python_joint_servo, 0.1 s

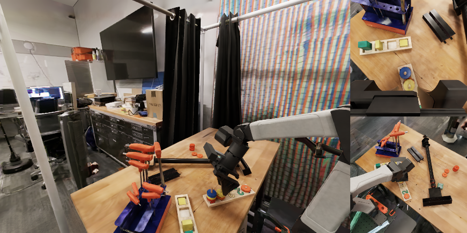R joints -10 79 57 -51 -25 -51, 270 -9 57, 35 36 -87, 70 -71 -2, 54. Camera 62 454 470, 69 -68 -24, -71 -71 -2
arm.servo_j([-0.182, 1.378, 1.001, -0.884, -0.429, -0.888])
arm.gripper.move(0.054)

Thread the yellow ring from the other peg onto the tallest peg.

arm.servo_j([-0.164, 1.387, 0.944, -0.791, -0.404, -0.855])
